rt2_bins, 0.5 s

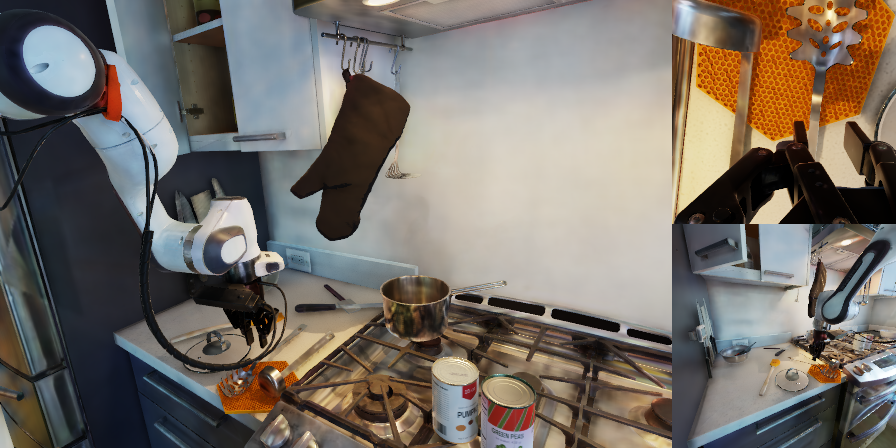R 503 103 85, 7 3 -100, -26 96 1, 34. Camera 5 -572 564, 75 61 -26, 61 -78 -8

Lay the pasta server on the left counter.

0 128 128 110 129 128 129 157
